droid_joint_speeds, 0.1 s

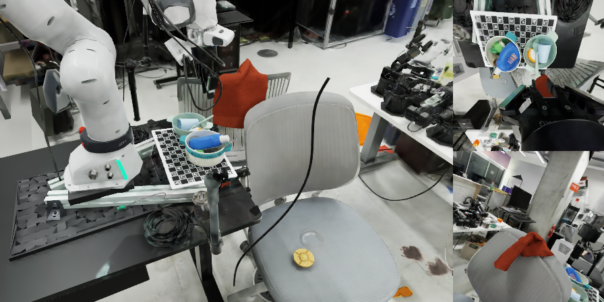R joints -9 -32 32 -168 25 141 -5, 317 96 339, 5 1 -100, -7 100 1, 36. Camera 46 -797 849, 27 73 -63, 94 -35 0

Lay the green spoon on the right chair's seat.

[-0.07, 0.45, 0.13, -0.05, 0.01, 0.47, 0.01, 0.60]
